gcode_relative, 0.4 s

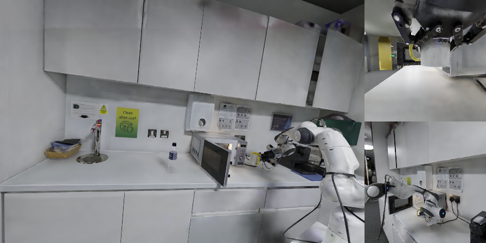R 611 -237 114, 40 85 -35, 90 -43 0, 82. Camera -122 973 498, 86 -50 -10, -49 -86 12

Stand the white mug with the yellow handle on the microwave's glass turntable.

G91 G1 X0.0 Y0.0 Z0.0 A0.0 B0.0 C0.0 S42.6
